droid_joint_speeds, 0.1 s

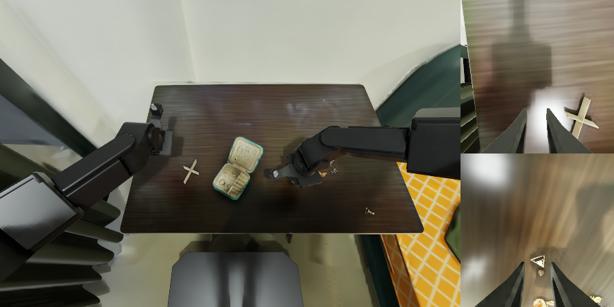R joints -55 33 102 -77 -30 38 43, 472 -187 27, 0 0 -100, 97 24 0, 29. L joints 25 -34 -50 89 46 34 -59, 558 230 88, 37 -3 -93, -8 -100 0, 21. Torso joints 21. Base. Camera 221 24 637, 50 0 -87, 0 -100 0

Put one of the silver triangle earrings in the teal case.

[0.07, -0.07, 0.03, 0.15, 0.08, -0.03, -0.10, 0.71, 0.00, 0.00, 0.00, 0.00, 0.00, 0.00, 0.00, 0.78, 0.000, 0.000, 0.000, 0.00]
